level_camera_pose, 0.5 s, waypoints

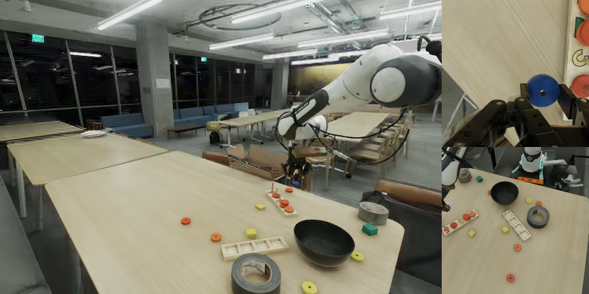R 334 416 906, 1 100 -2, -99 1 -14, 36. Camera 508, 0 26 96, 100 1 0
R584604476501600498401501486036

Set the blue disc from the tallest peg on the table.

R589621472501600500401501483020
